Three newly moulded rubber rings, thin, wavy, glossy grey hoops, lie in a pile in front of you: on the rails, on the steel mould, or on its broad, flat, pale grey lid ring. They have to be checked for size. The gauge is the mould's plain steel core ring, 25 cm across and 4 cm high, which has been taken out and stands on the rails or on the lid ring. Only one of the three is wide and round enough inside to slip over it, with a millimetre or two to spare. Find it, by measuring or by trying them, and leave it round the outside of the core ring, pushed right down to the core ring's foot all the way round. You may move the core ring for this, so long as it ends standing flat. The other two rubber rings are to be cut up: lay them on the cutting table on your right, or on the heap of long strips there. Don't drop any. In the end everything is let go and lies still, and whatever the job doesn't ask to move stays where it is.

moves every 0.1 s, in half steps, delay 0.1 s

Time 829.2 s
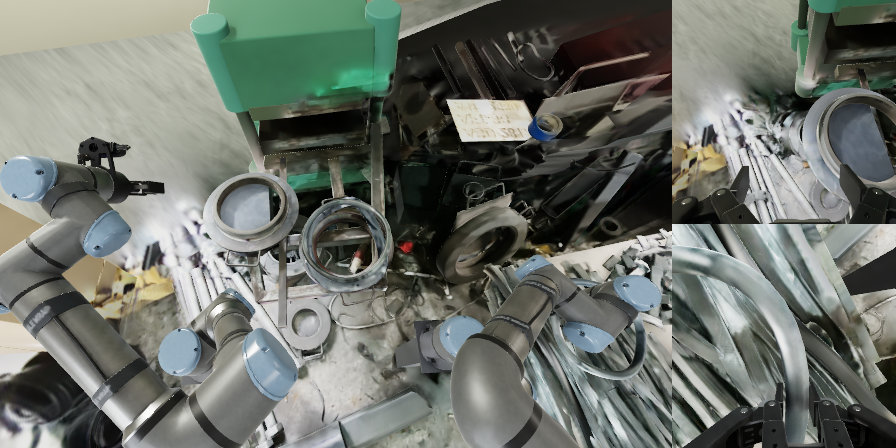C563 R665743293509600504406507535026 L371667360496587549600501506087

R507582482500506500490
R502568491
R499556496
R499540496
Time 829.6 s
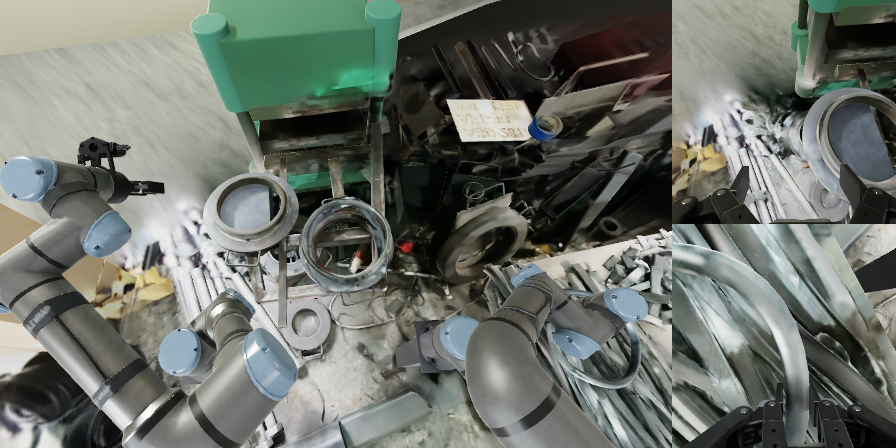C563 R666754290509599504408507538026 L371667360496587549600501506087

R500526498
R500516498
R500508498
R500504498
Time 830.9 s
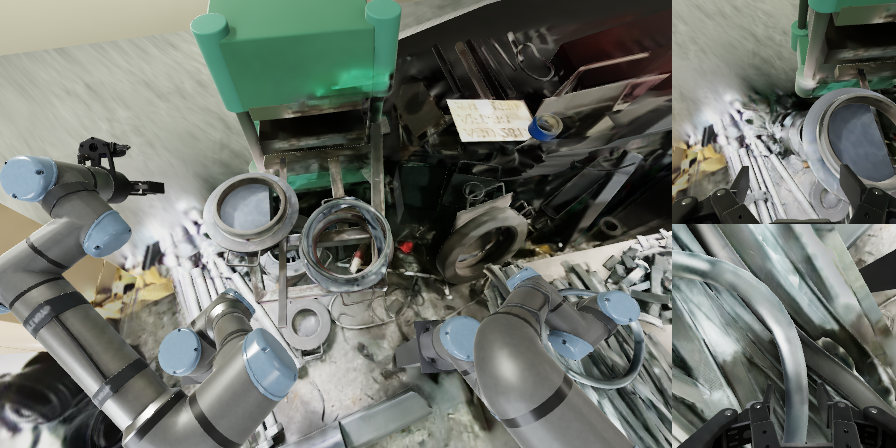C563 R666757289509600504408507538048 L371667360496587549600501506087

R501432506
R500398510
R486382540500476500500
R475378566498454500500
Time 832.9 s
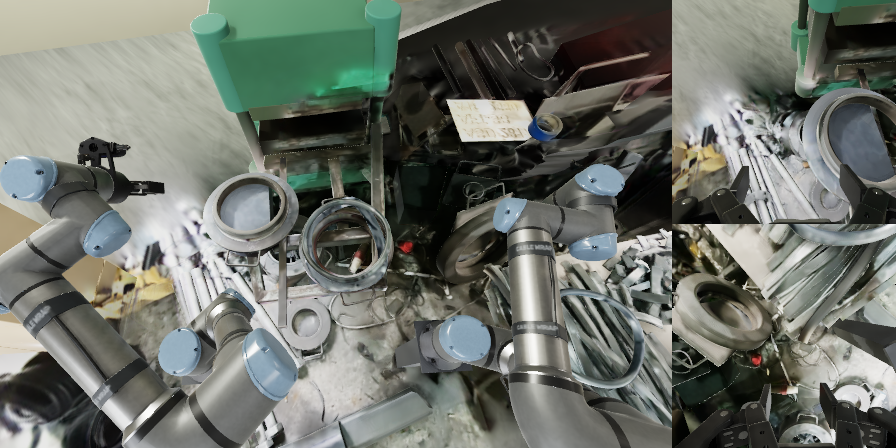C563 R631709346498600505458504409051 L371667360496587549600501506087

R353466571500398498500
R351468569500398498500
R350470564500398498500
R349470558498398498500
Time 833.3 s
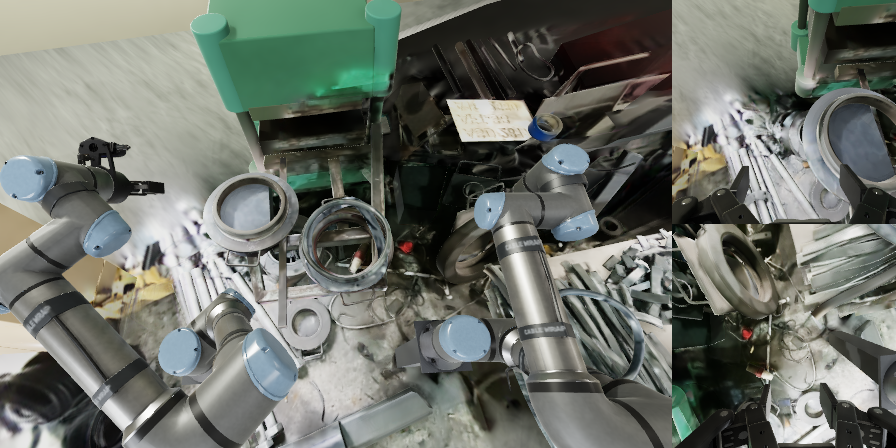C563 R614705354497600503499503400051 L371667360496587549600501506087

R346472546498398498500
R344472536500398498500
R341474522500398498500
R337476511502398498500
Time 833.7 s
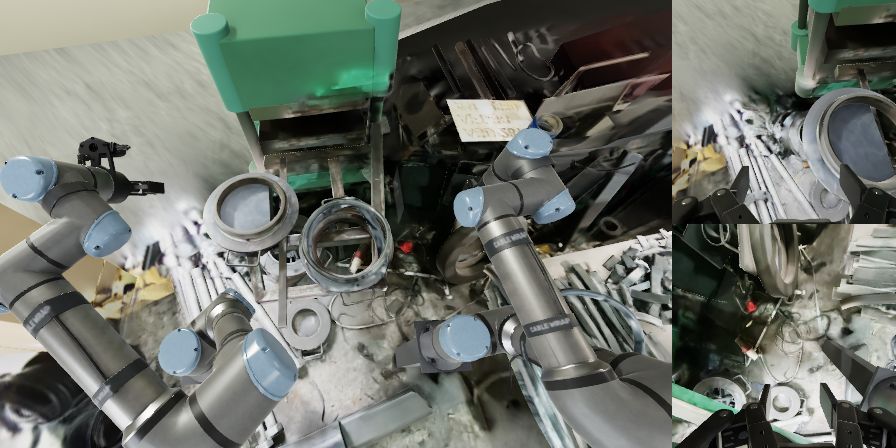C563 R595702360497600501541502409051 L371667360496587549600501506087

R336478499502398498500
R335480491502398498500
R334480485502396498500
R333478481502396498500
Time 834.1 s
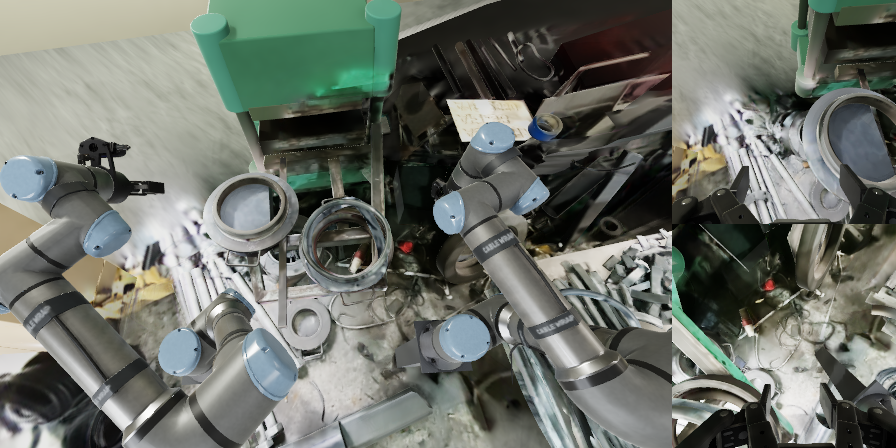C563 R575700361498600500575502434051 L371667360496587549600501506087

R332480479502396498500
R332480479501398496500
R345482481502406498500
R356482483502412498500
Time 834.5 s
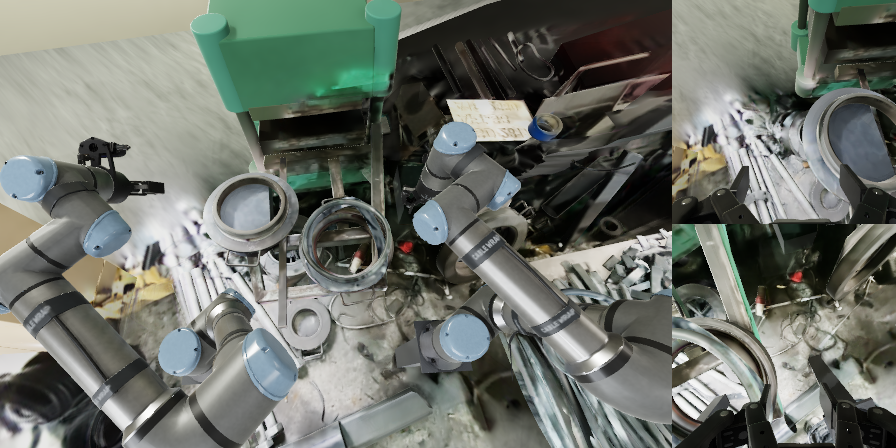C563 R555697358499600500596501472051 L371667360496587549600501506087

R385486487502430498500
R412488489502446498500
R442492494500466498500
R465496497500480500500
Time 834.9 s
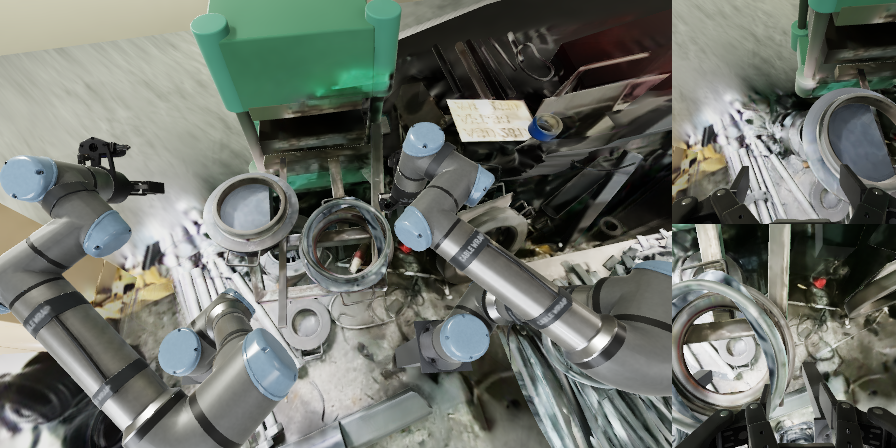C563 R541695356500600500600500502051 L371667360496587549600501506087

R482498500500490500500
R490498500
R494498501
R496498501
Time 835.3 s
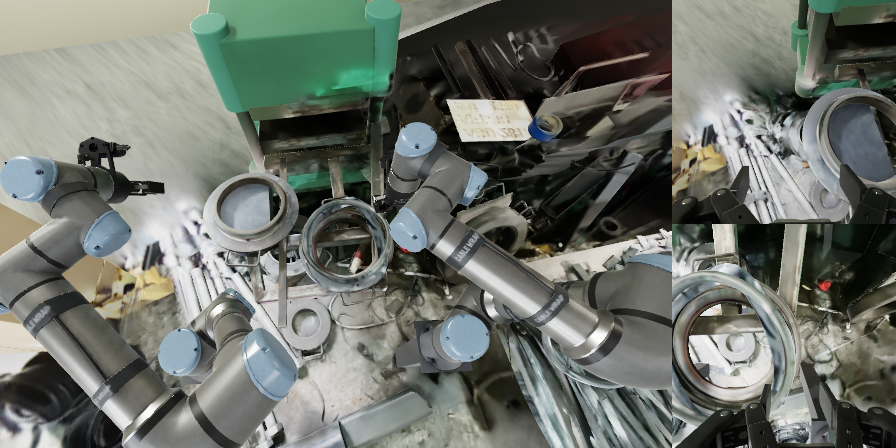C563 R538695356500600500600500509051 L371667360496587549600501506087

hold
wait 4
R500512500500498500495
R500522500500498500495
R502554500500496500495
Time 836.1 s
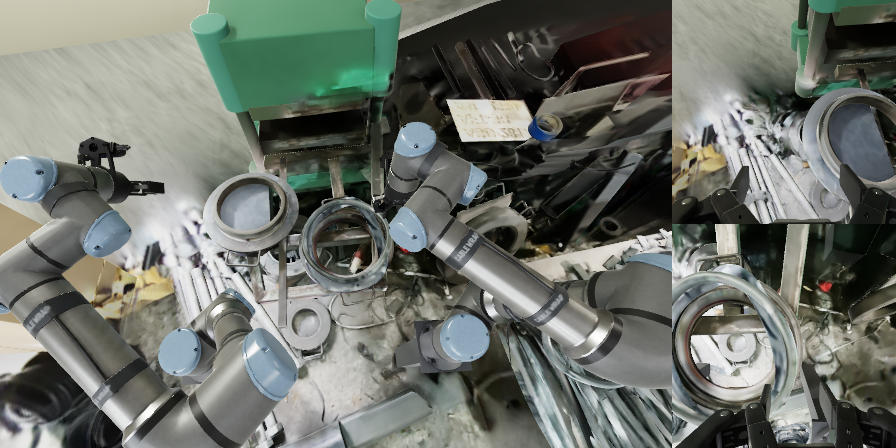C563 R537695356500600500600500509051 L371667360496587549600501506087

R502584500
R504608499
R504626499500496500500
R504618499
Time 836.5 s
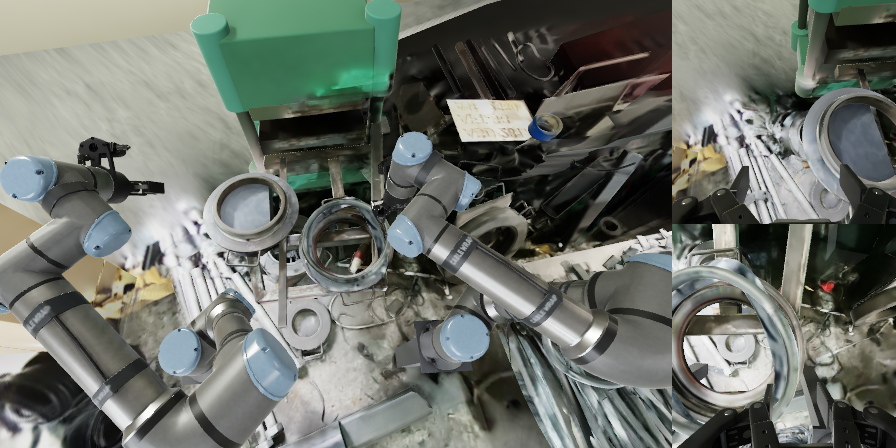C563 R537705356500600500599500511046 L371667360496587549600501506087

R504608499
R504586499
R504568499
R504552497
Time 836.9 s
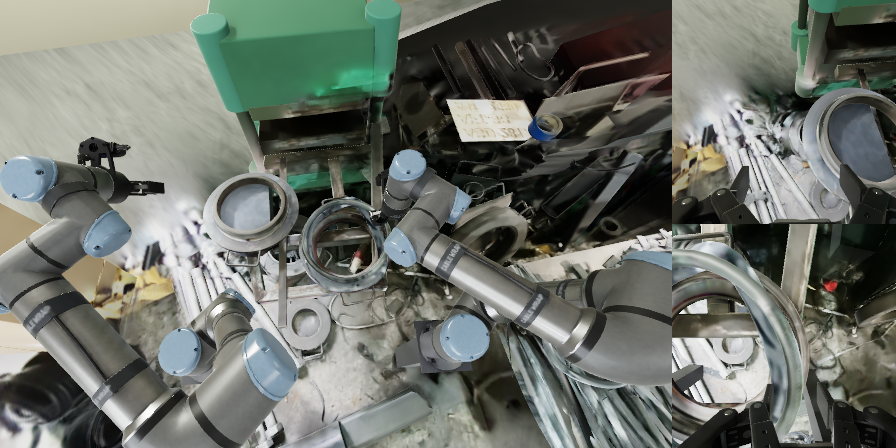C563 R537717356500600500599500512046 L371667360496587549600501506087

R502542498
R502530498500500498460
R502522500500500498460
R502514500500500498460
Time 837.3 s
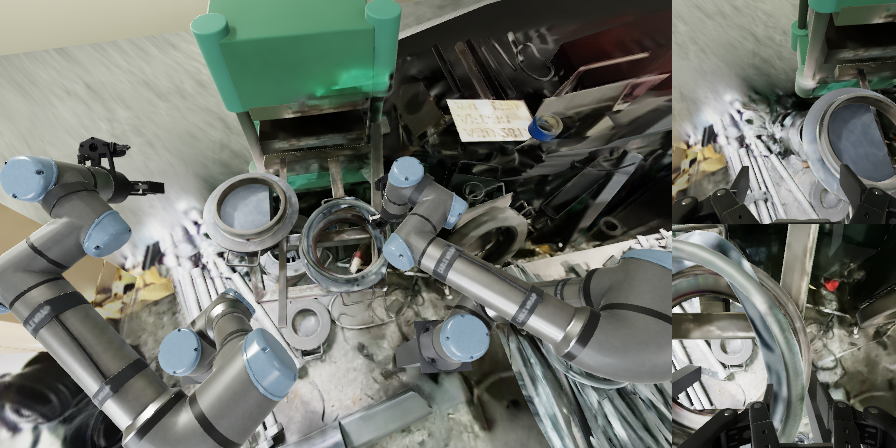C563 R538722356500600500599500512046 L371667360496587549600501506087

R502510500
R502506500500500500466
R502504500500500500475
R502504500500500500475
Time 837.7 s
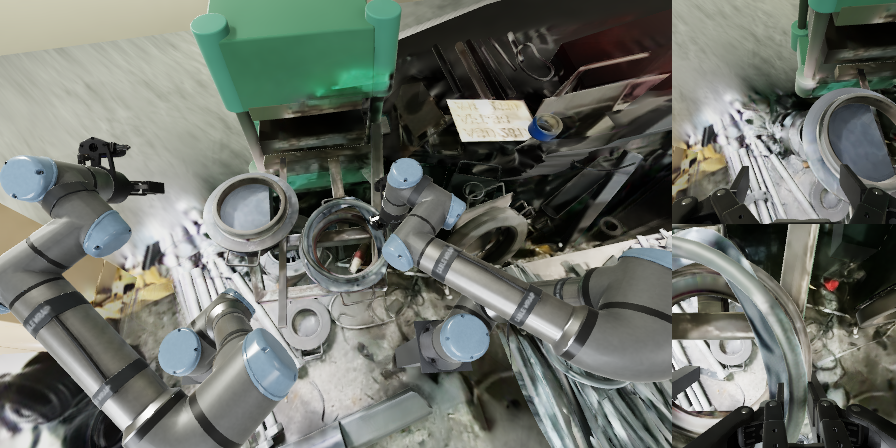C563 R538723356500600500599500512024 L371667360496587549600501506087

R502502500500500500475
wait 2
R502490498
R502478498
R502450498
R500424500
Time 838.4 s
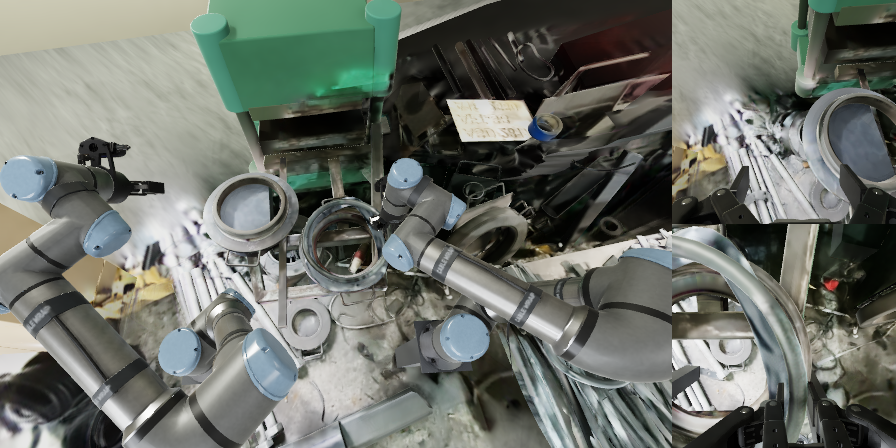C563 R538722356500600500599500512024 L371667360496587549600501506087

R500394500
R500372500
R502382500
R502398500
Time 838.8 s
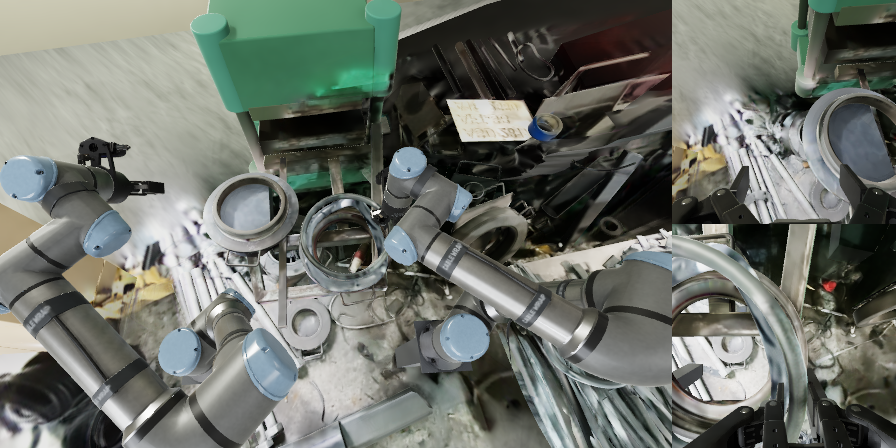C563 R538709356500600500599500512024 L371667360496587549600501506087

R502430500
R502456500
R502476500
R502488500
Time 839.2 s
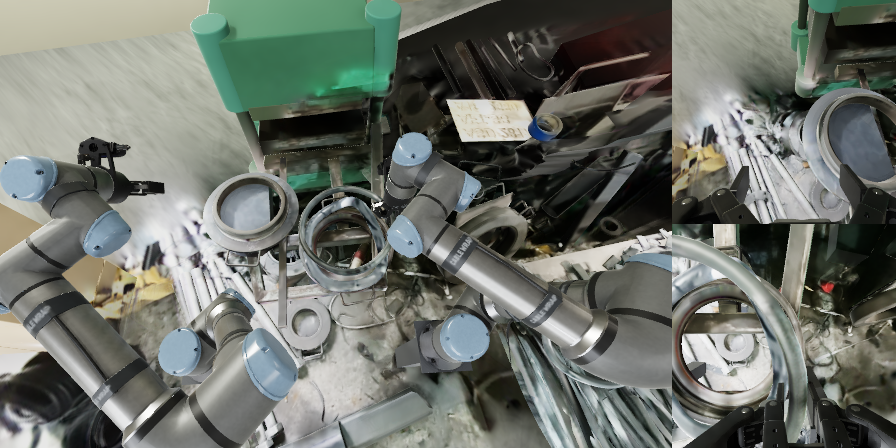C563 R538701356500600500599500512024 L371667360496587549600501506087

R502494500
hold
hold
hold
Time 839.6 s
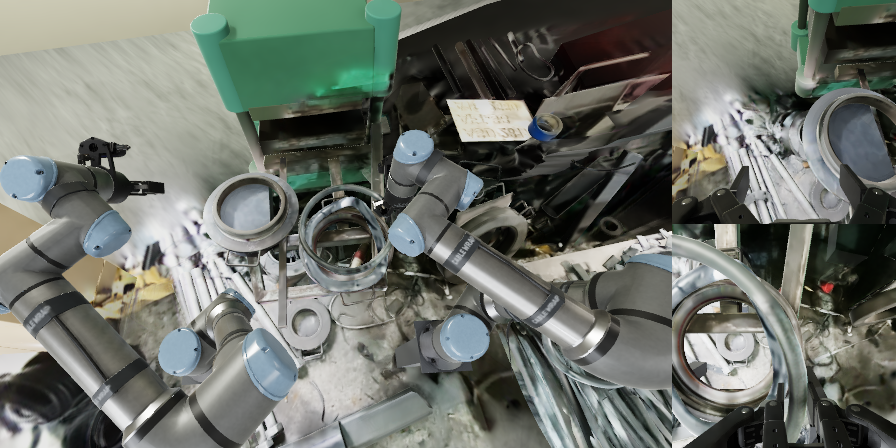C563 R538700356500600500599500512024 L371667360496587549600501506087

R500504500
R498504500
R500504500
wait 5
R488500502500502500490
R476502503500504500490
R442504508498512502490
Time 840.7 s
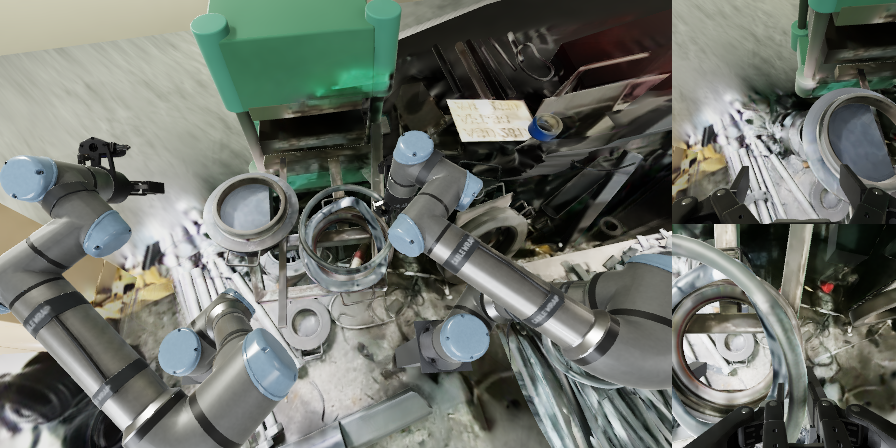C563 R538701356500600500599500512024 L371667360496587549600501506087

R411504512501518504490
R369506519499526506490
R337508521501532506490
R311510525500536508490
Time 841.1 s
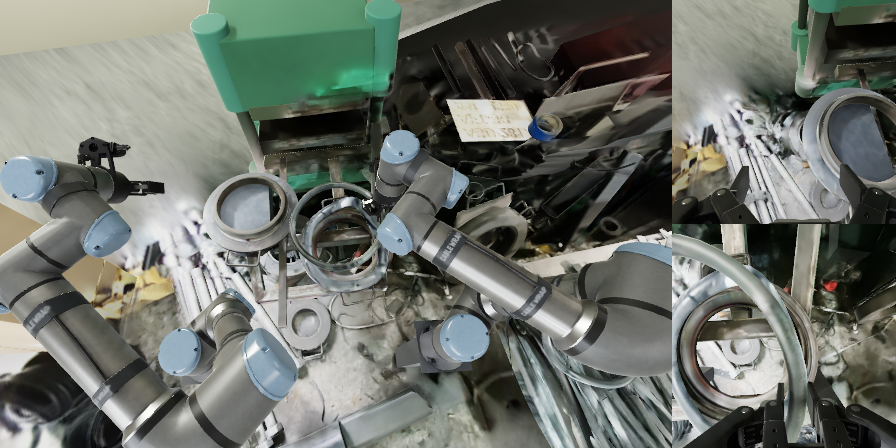C563 R528702358499600500600501505024 L371667360496587549600501506087

R297512525502540508490
R289512527500540508490
R285514526500542508490
R283514526500542508490
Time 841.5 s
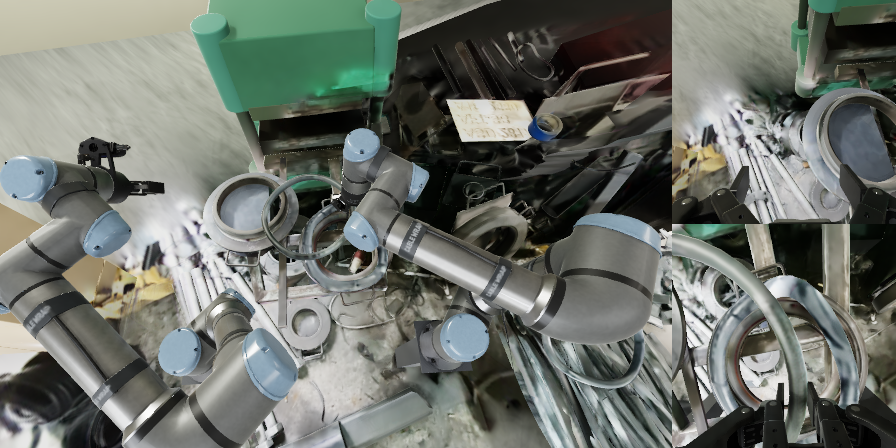C563 R502703361496600501599504487024 L371667360496587549600501506087

R281514527500542508490
R281514527502542508490
R283514528502542508490
R301512525502538508490
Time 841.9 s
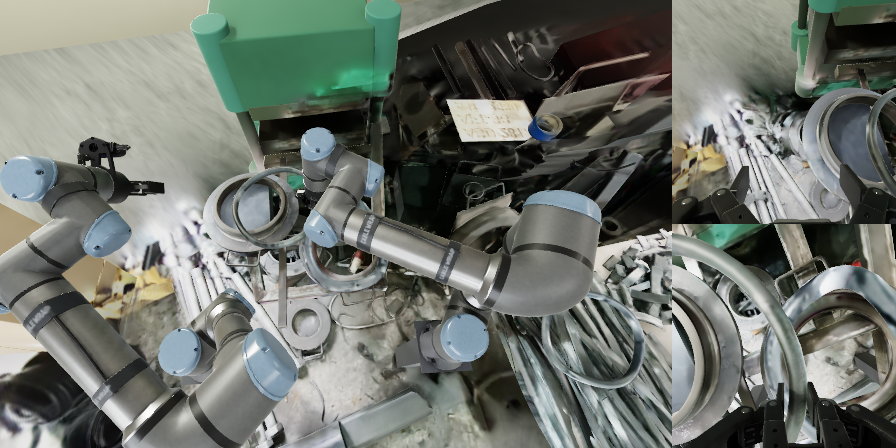C563 R479705364493600502596507472024 L371667360496587549600501506087

R319512523501536506490
R359508519501528506490
R393506514501522504490
R430504508500514502490
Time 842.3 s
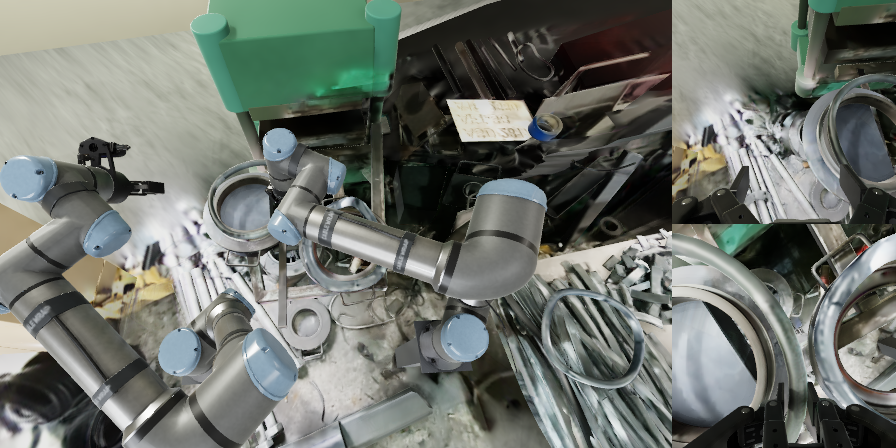C563 R457706367491600503590509458024 L371667360496587549600501506087

R458502505500508502490
R476500503
R488500500
R494498501
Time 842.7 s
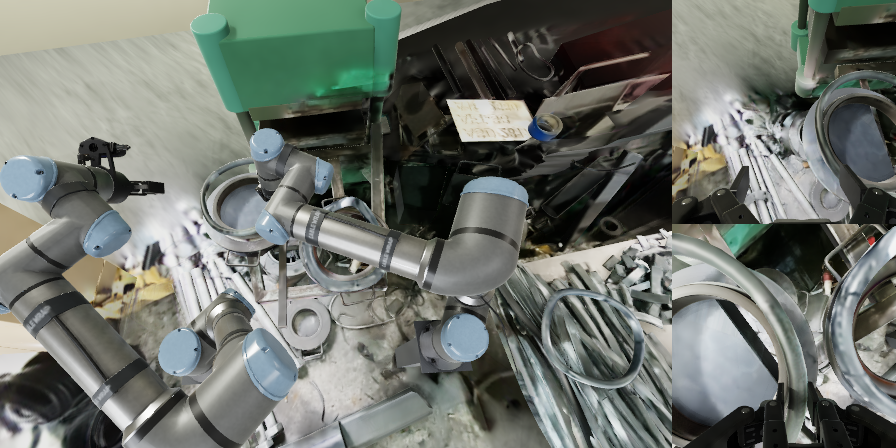C563 R451707368491599504588510454024 L371667360496587549600501506087

R496498501
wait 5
R505508493498500498490
R508516488495498497490
R507532486495498497490
R505548487495498497490
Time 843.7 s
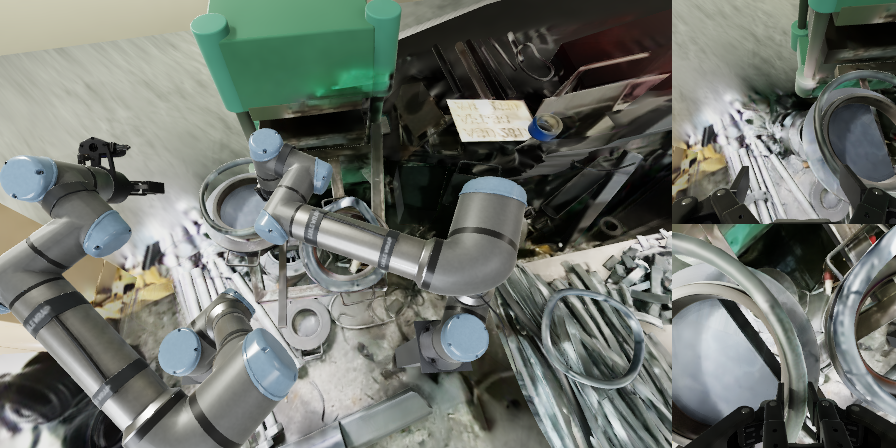C563 R450707368491599504588510454024 L371667360496587549600501506087

R502554491
R501556494
R499550496
R499544496
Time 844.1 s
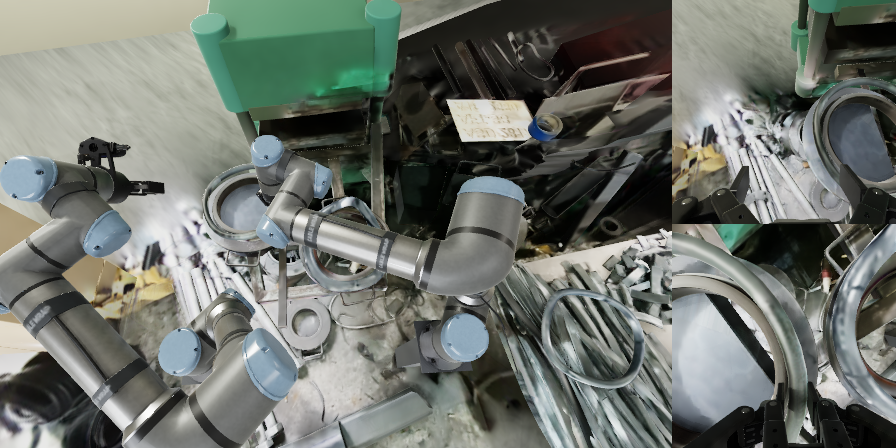C563 R451713367492600502589509455024 L371667360496587549600501506087

R499532496
R502522498
R502512498500500500516
R502506498500500500516
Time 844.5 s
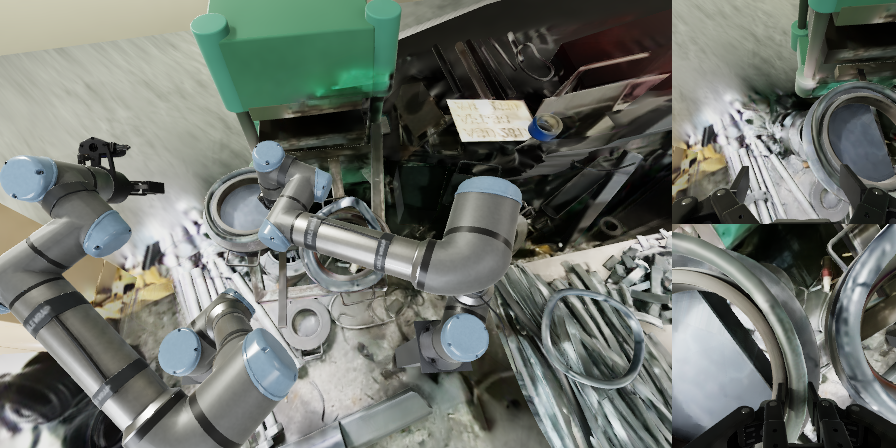C563 R451717367492600502589509455024 L371667360496587549600501506087

R502502498500500500516
R502502498500500500516
R504496497497502496512
R507492496497502495500
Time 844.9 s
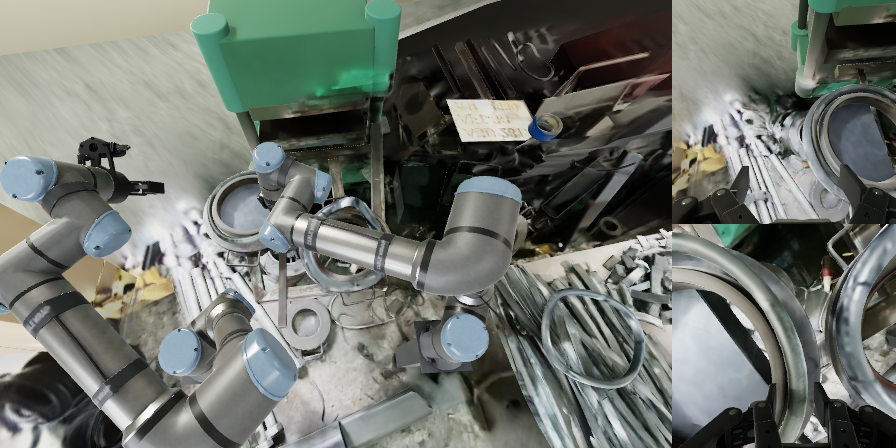C563 R451717366492600502589509455040 L371667360496587549600501506087

R511482496496504489500
R513474495497506486500
R513474495497506486460
R514476497497504486460
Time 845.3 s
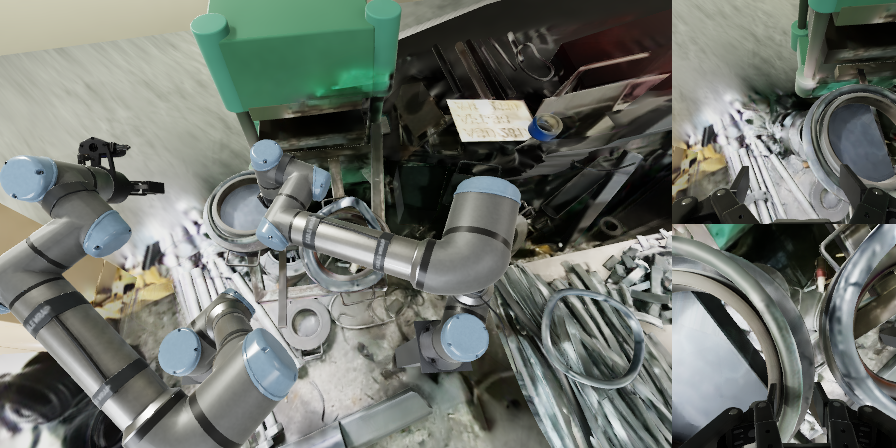C563 R452715366495600501588505453039 L371667360496587549600501506087

R510482498498504490460
R506488499499502494490
R502502500499502496473
R500512500500500498488
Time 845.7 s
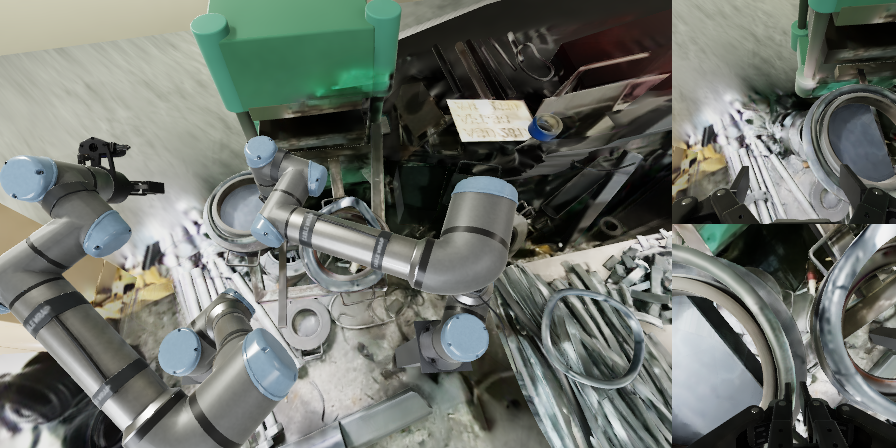C563 R453713365499600500588501452006 L371667360496587549600501506087

R498524500
R498532500
R498538498
R498540498
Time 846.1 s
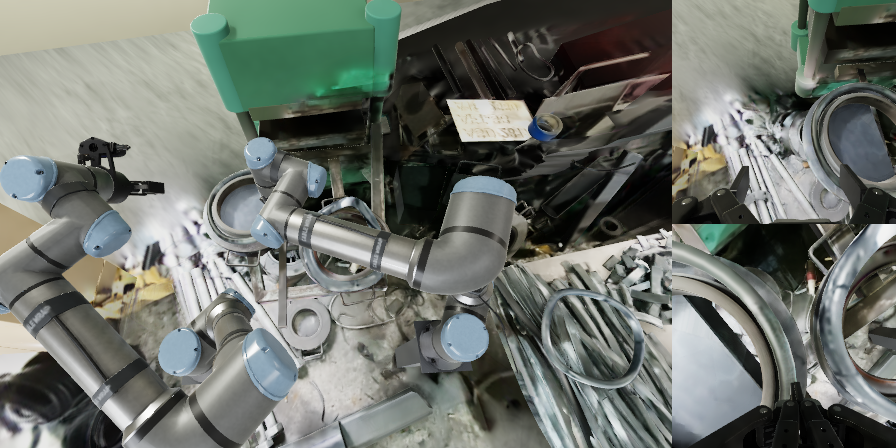C563 R453715365500600500588500452000 L371667360496587549600501506087

R498540498
R498540498
R500532498
R500520500
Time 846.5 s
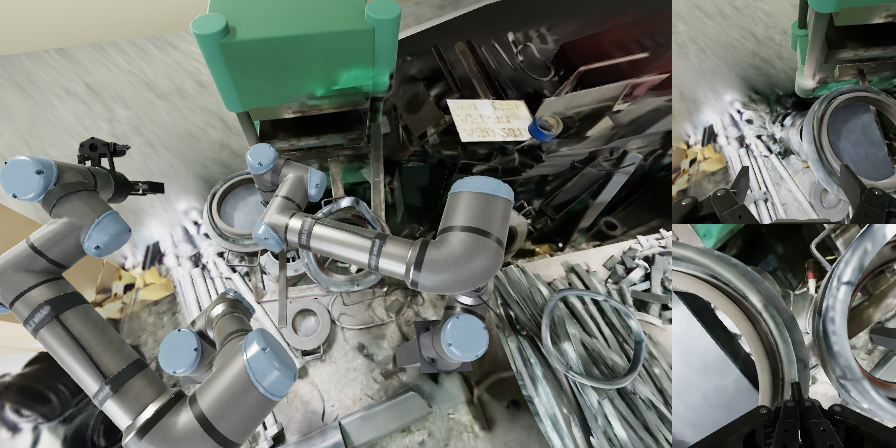C563 R453719365500600500588500452000 L371667360496587549600501506087

R500512500
R500508500
R500504500
hold
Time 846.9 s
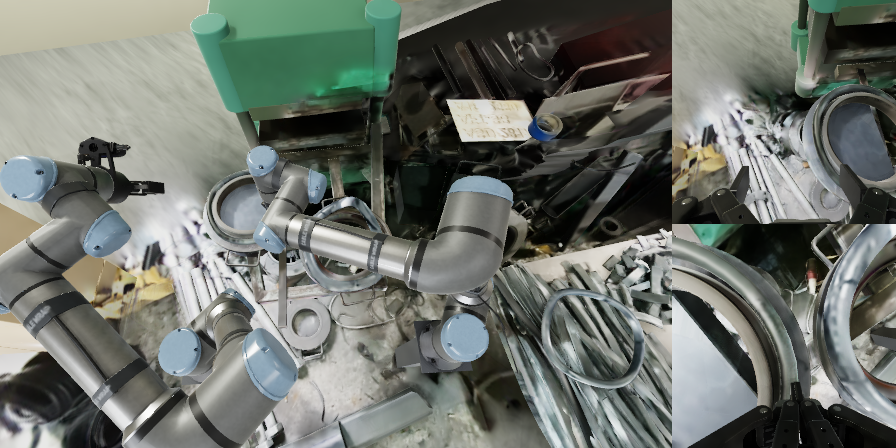C563 R453721365500600500588500452000 L371667360496587549600501506087

R500492502
R500482502
R502458502500500500514
R503438504
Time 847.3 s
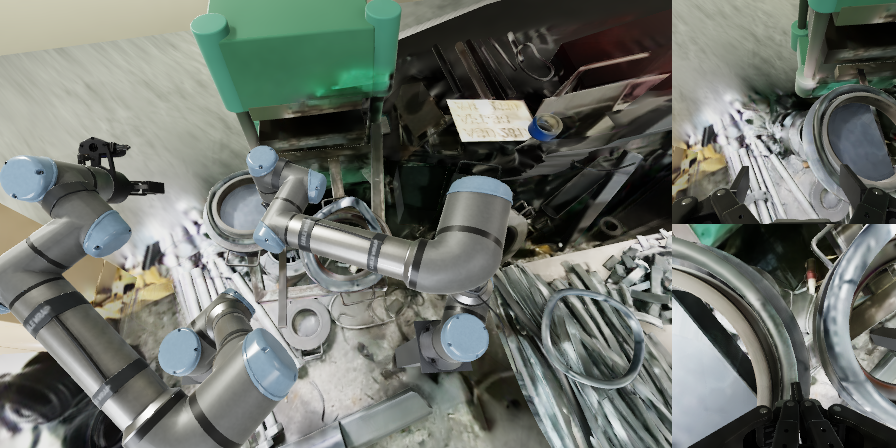C563 R453720365500600500588500452000 L371667360496587549600501506087

R505396505500500500540
R507360507500500500540
R507340507500500500540
R509332506500500500538
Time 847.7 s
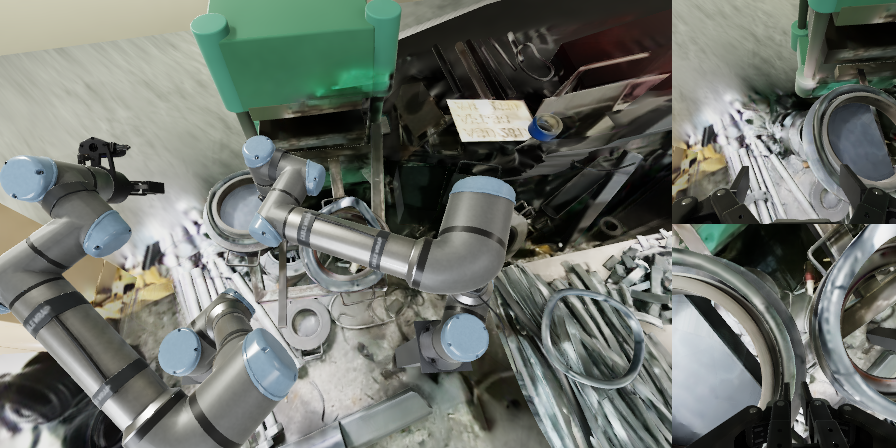C563 R453711365501600500588499452020 L371667360496587549600501506087

R509356506500500502526
R509384504500500502512
R507420505
R505450503
